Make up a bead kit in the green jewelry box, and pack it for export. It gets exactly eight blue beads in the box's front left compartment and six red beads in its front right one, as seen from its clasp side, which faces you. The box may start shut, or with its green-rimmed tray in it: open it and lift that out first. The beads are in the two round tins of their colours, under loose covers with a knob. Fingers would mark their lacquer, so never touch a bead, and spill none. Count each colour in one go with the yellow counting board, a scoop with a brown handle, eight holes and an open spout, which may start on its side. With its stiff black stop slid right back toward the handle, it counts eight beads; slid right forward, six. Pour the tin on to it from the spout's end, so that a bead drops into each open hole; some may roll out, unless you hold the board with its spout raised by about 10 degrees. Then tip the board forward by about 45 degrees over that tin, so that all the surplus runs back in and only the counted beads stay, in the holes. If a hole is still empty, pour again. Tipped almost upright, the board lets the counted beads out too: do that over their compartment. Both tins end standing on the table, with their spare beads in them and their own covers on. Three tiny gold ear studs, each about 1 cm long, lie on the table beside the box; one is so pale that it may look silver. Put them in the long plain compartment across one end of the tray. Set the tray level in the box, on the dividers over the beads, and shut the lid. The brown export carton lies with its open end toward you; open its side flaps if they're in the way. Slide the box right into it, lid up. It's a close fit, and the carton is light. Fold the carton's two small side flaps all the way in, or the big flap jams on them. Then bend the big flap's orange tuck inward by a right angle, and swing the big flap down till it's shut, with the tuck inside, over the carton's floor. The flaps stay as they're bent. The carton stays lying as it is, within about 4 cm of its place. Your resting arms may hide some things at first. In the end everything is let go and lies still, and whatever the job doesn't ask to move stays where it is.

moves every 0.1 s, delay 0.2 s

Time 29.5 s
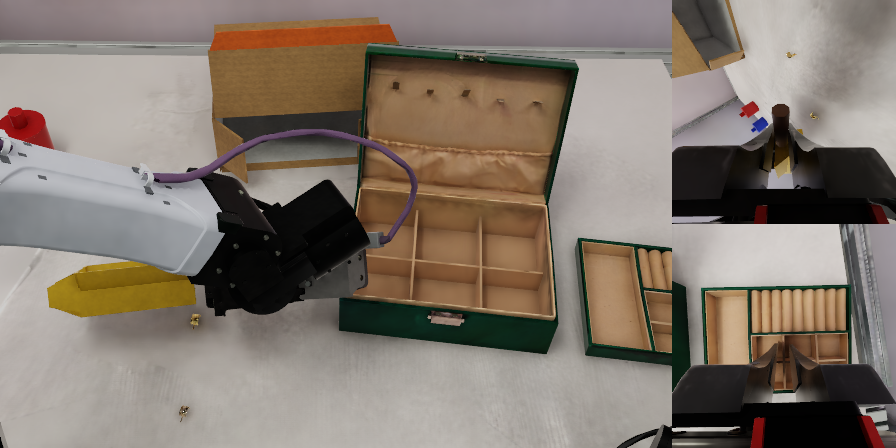C548 R600672375511564576599499487019 L467657380482568571513574433018

L468491525519488506490
L464493526520485507490
L463491527522484507490
L469491522520486506490
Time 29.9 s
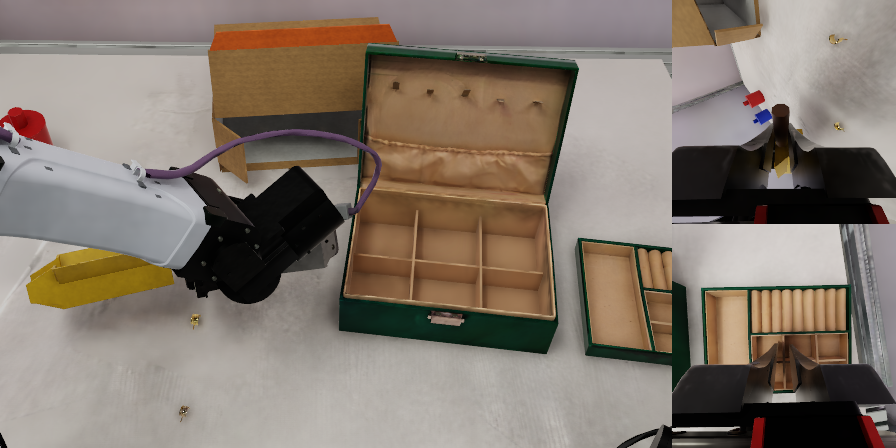C548 R600672375511564576599499487019 L460656386473559576518581444018

L463493522520484507490
L462493521521484506490
L469492517518486505490
L469496513515487506490
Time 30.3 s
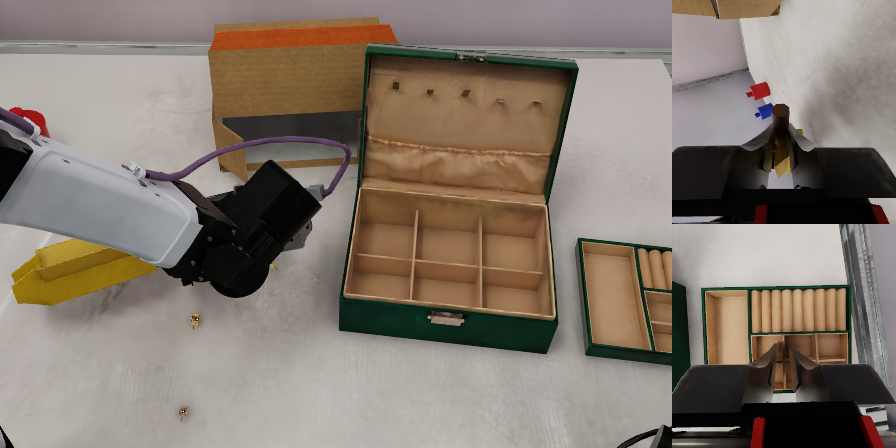C548 R600672375511564576599499487019 L451658394462547579522588458018

L474499509513488506490
L479498505511491505490
L483504501508493504490
L491505497506496502490
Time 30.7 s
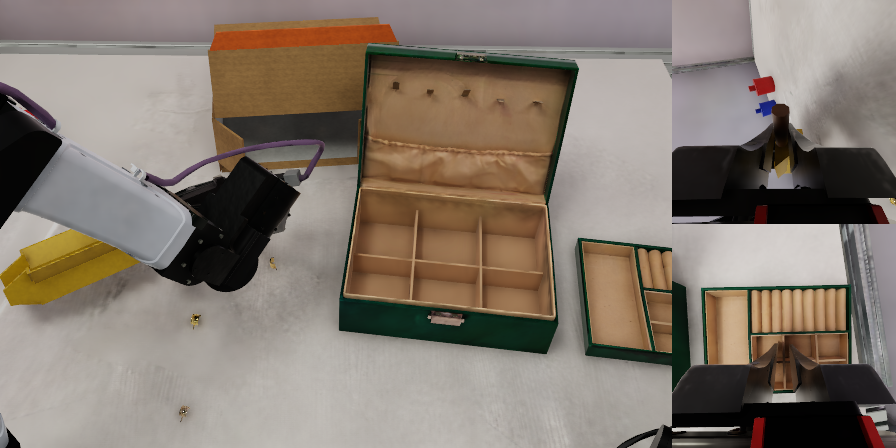C548 R600672375511564576599499487019 L445660398454540579524591468018

L496507497505497500490
L495506496504497501490
L495506495504497501490
L495506495504497501490
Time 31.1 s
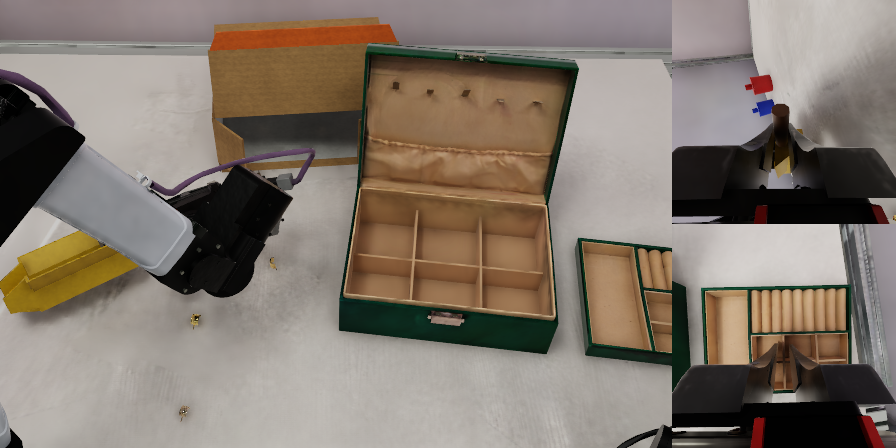C548 R600672375511564576599499487019 L444663398454540579525592469018

L495507495504497501490
L495507495504497502490
L495505495503497502490
L495504495503497502490
